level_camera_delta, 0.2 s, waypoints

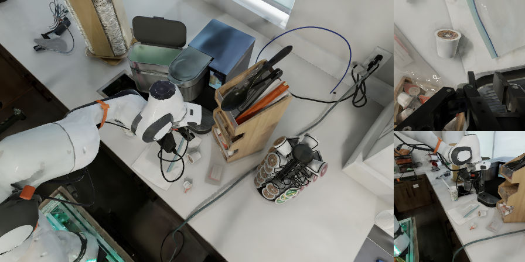R -50 903 446, 13 99 9, -66 2 75, 29. Camera 1056, 0 89 46, 100 0 0

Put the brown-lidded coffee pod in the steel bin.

R524541483499507505540
